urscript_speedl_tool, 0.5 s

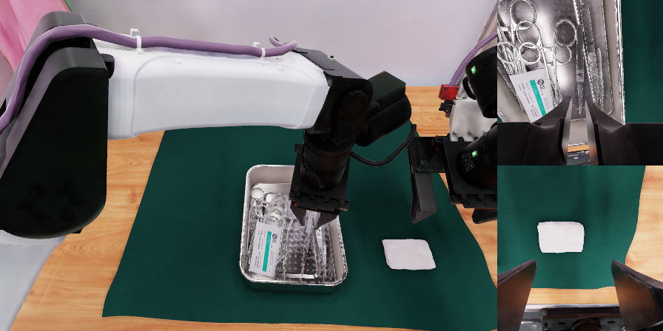R 280 385 287, 1 92 40, 100 0 -3, 84. L 93 424 308, 7 95 29, 97 1 -25, 17. Camera 494, -1 70 71, 100 1 0

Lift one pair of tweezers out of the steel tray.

speedl(in_tool([-0.002, 0.001, 0.000, 0.00, -0.01, 0.00]), a=5) # right
rq_move(4) # right
speedl(in_tool([-0.005, 0.000, 0.019, 0.00, 0.00, 0.00]), a=5) # left
rq_move(206) # left
